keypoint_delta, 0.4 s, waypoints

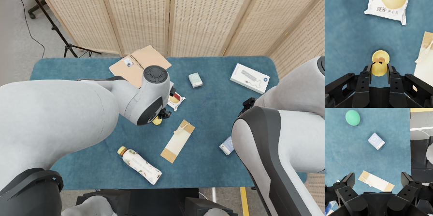R 262 532 144, 1 100 1, -10 1 -100, 85. L -15 745 272, -1 100 -1, 88 1 -47, 26. Camera 840, 2 93 38, 100 -2 0

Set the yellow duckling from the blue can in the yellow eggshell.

L500504497481500514526501490
